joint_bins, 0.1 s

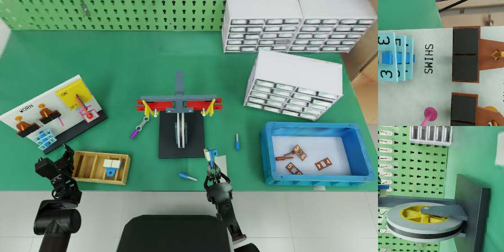R joints 39 -9 19 -134 -173 -17 6, 370 -93 173, 96 23 -18, -24 97 -6, 5. L joints 22 27 6 -97 37 -2 33, 438 517 97, 80 57 -22, 58 -81 2, 89. Camera 138 -19 990, 43 1 -90, 2 -100 0

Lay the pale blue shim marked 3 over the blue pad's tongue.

128 128 128 128 128 128 128 0 127 126 129 129 125 130 128 216
